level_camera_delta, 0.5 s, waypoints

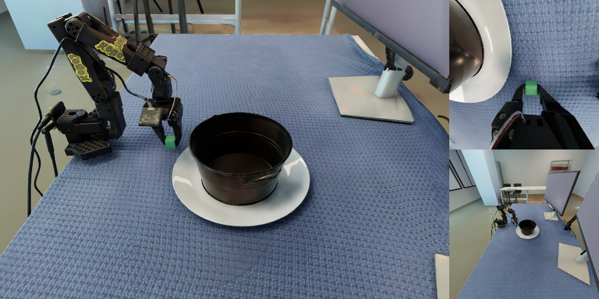R -114 371 495, 2 100 -3, -99 2 13, 18. Camera 388, -1 63 78, 100 2 0

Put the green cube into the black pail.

R503470499500500503482
